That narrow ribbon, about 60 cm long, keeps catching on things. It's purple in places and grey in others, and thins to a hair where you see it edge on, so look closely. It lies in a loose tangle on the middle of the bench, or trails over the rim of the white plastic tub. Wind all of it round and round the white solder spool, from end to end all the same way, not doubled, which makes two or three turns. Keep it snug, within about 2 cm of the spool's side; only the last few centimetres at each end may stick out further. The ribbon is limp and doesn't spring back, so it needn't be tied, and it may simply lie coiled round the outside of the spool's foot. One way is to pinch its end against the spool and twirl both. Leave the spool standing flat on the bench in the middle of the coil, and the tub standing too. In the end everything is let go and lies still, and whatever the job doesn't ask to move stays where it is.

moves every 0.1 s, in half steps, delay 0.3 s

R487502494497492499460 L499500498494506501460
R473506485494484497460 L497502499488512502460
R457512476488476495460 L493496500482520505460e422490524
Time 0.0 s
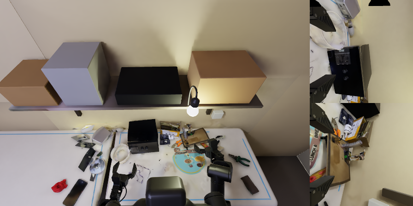C548 R581770393476557579596500529108e581765271 L442775360511528595599500489108e426748213

R445514472485468495460 L491494501478524506460e408490537
R442514471486466492460 L488492502478526510460
R445514472487466489460 L488492502479526512460
R440512472487466489470 L486492503479526512471
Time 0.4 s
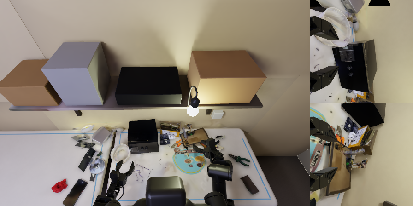C548 R574772390467561572591500542068e587763272 L443777359521539590597498478067e418747216

R442512471488466491484 L487490505479526512484
R442512471490466490494 L487490505480524514494
R443514473489466488500 L485494506481524515500
R440512472490466487500 L487496505481526515500
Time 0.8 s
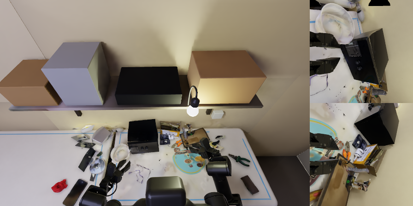C548 R562774383455570555578500563025e598757275 L442777358535556575591498459024e402746228

R443510473490466487500 L487496505482526517500
R442512471492466486500 L486496503480526518500
R444510474494466485500 L491498501480526518500
R440512472492464486500 L490498503483526519500
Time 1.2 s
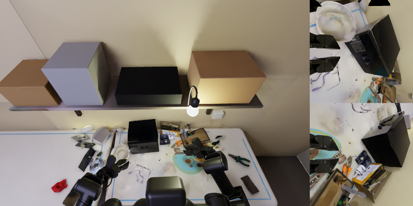C548 R550777377449577538560500580021e605751282 L440777358541570558582499443021e387742245

R443510473494464485500 L493502500481526520500e447404581
R443510473496466484500 L490504499481526520500e454388581
R443510473497466483500 L485502502485526522500
R444510474497466483500 L487504498485526522500
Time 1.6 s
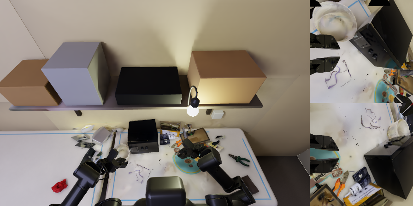C548 R538780371450584521539501592021e609745292 L439777357541582539569500428021e376729262

R443510477497466483500 L487502498485524522500
R443510477500466484500 L493500500486526524500
R440508476503464485500 L504496502488528523500
R441510474503464485500 L503498498488528523500
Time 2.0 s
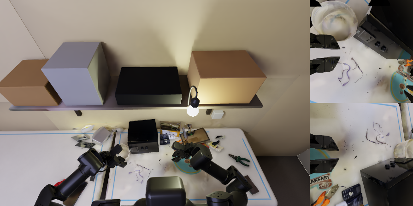C548 R526783364457590506516501599021e608738304 L436778356533592522555500416021e371712277

R441512474502466483500 L500500496490528522500
R441512474502466483500 L499502498494516513500
R439512475504464484500 L502502499498504504500
R440512476505464485500
